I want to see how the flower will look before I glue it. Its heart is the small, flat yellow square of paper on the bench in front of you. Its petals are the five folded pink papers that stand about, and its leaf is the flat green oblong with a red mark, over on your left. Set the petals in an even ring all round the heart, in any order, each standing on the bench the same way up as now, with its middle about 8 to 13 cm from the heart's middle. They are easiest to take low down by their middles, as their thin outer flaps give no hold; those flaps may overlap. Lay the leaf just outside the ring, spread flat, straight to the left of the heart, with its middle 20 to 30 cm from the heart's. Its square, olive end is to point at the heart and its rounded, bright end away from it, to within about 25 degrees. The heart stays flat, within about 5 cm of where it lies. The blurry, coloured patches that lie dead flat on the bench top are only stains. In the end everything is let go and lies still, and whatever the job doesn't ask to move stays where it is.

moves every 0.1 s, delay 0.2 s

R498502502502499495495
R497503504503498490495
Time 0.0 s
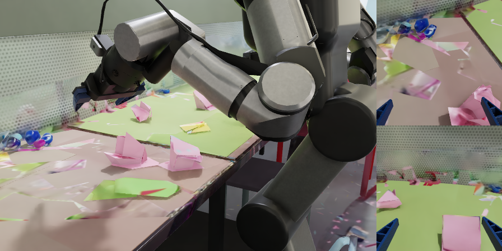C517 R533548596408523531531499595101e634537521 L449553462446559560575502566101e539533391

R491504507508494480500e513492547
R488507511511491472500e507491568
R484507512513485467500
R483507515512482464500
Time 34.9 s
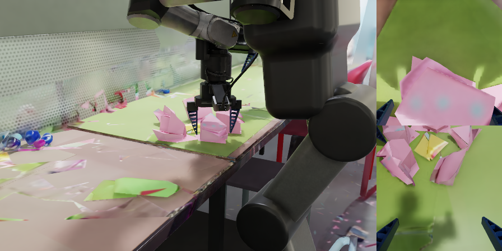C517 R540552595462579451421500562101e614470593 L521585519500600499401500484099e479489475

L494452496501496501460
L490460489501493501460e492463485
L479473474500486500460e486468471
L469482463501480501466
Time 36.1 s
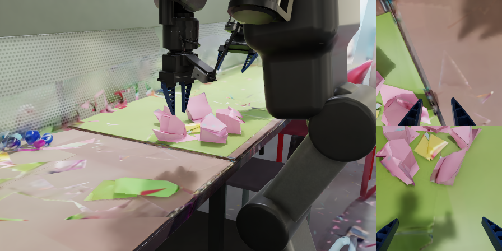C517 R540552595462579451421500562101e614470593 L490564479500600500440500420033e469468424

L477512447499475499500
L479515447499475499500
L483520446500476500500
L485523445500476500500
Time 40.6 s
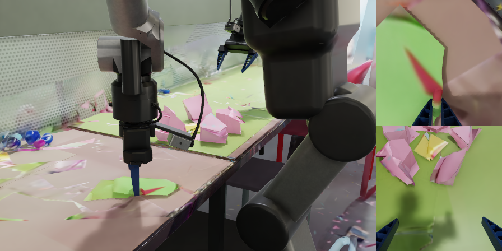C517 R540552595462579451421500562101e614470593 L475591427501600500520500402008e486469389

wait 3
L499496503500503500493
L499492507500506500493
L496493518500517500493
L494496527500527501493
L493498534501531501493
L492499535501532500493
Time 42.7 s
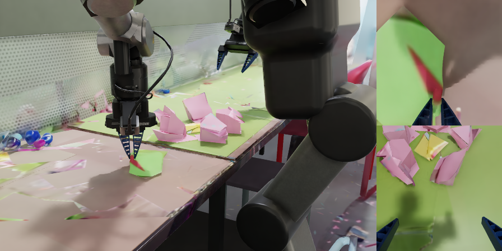C517 R540552595462579451421500562101e614470593 L466589475500600499400500495008e469484417

L494501521501519501493e498510515
L496502518500515501493e499511513
L499505510500509500493
L499506505500504500493
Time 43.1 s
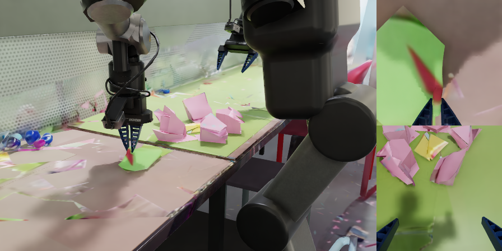C517 R540552595462579451421500562101e614470593 L464589485499600500403499525008e467487424

L499505501
L500502501
hold
hold
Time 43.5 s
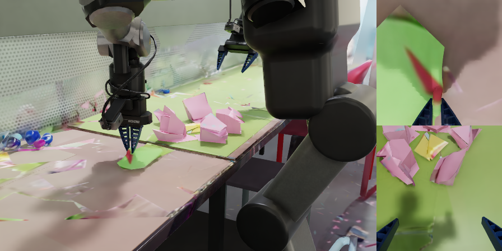C517 R540552595462579451421500562101e614470593 L464590486499600500404499528008e467489426

L500501500500500499525
L500501500500500499525
L500500500500500500518
hold
hold
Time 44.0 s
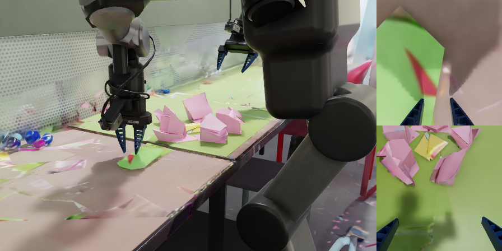C517 R540552595462579451421500562101e614470593 L463590486500600500404500528031e467489426

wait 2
L500492500
L500484500
L498465500500500500540
L498450500500500500540
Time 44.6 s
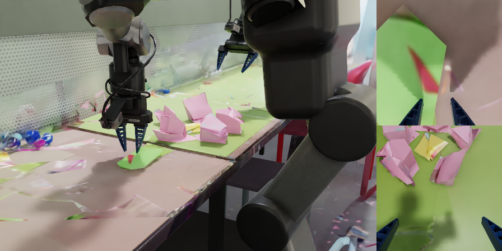C517 R540552595462579451421500562101e614470593 L464588486500600500404500528031e467486425

L496447502501500501540
L497452501501500501536
L498467500500500501523
L498479500500500501509
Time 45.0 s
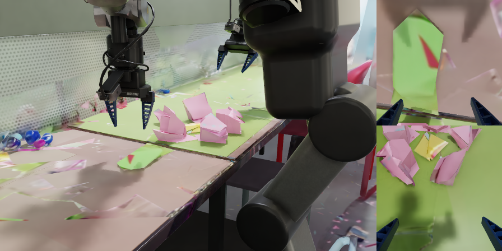C517 R540552595462579451421500562101e614470593 L464568486501600500404501528092e467478423

L500491499
L499496500
hold
hold
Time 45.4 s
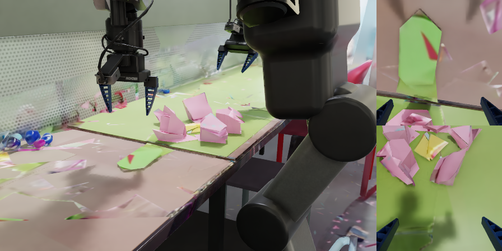C517 R540552595462579451421500562101e614470593 L464563486500600500404500528100e468475421

hold
hold
hold
hold
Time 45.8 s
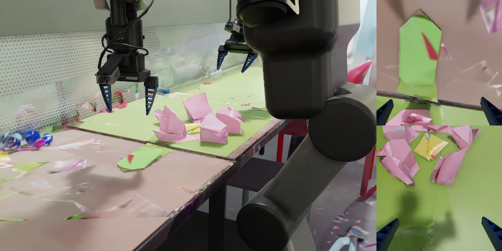C517 R540552595462579451421500562101e614470593 L464563486500600500404500528100e468474421

hold
hold
hold
hold
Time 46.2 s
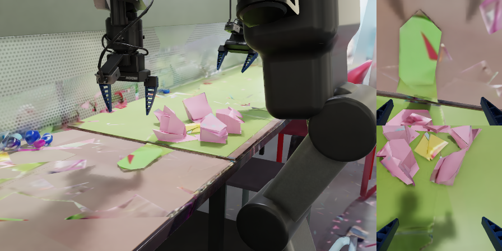C517 R540552595462579451421500562101e614470593 L464563486500600500404500528100e468474422

hold
hold
hold
hold
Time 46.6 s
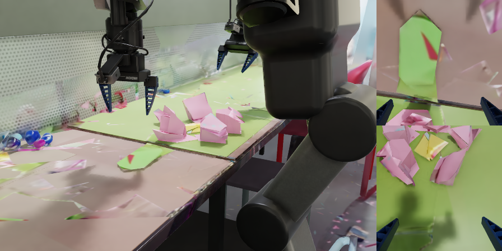C517 R540552595462579451421500562101e614470593 L464563486500600500404500528100e468474422

done
